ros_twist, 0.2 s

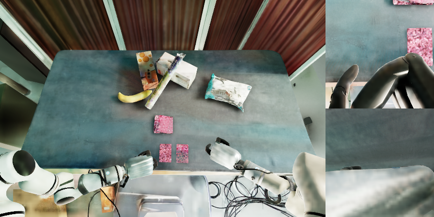R 357 -266 82, 40 -14 -91, 27 96 -3, 69, tips -24 83 138, -31 140 144, -31 81 87, -46 85 74, -65 86 72. L 315 66 76, 41 -1 -91, -7 -100 -2, 69, tips 7 83 140, 19 141 147, 23 83 92, 38 90 76, 56 92 67. Camera 194 -30 854, 42 1 -91, -2 -100 -2

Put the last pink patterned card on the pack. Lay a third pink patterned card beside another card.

right_twist: {linear: {x: 0.000, y: 0.000, z: 0.000}, angular: {x: 0.00, y: 0.00, z: 0.00}}
right_gripper: {position: 0.077}
right_thumb: {thumb_x: 0.000, thumb_y: 0.000, thumb_z: 0.000}
right_index: {index_x: 0.000, index_y: 0.000, index_z: 0.000}
right_middle: {middle_x: 0.000, middle_y: 0.000, middle_z: 0.000}
right_ring: {ring_x: 0.000, ring_y: 0.000, ring_z: 0.000}
right_little: {little_x: 0.000, little_y: 0.000, little_z: 0.000}
left_twist: {linear: {x: -0.001, y: 0.139, z: 0.014}, angular: {x: -0.01, y: 0.00, z: 0.00}}
left_gripper: {position: 0.077}
left_thumb: {thumb_x: 0.000, thumb_y: 0.000, thumb_z: 0.000}
left_index: {index_x: 0.000, index_y: 0.000, index_z: 0.000}
left_middle: {middle_x: 0.000, middle_y: 0.000, middle_z: 0.000}
left_ring: {ring_x: 0.000, ring_y: 0.000, ring_z: 0.000}
left_little: {little_x: 0.000, little_y: 0.000, little_z: 0.000}
